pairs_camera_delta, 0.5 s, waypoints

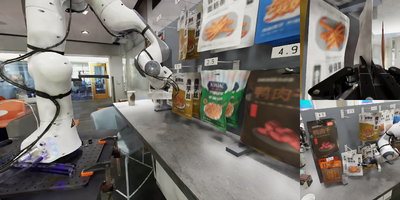R 78 -73 843, 20 18 96, -98 1 20, 7. Camera 291, -3 -98 -19

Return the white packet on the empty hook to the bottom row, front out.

position x=+8 y=+6 z=+4 rotation rx=-0.2 ry=+0.1 rz=+1.3 grip=-1
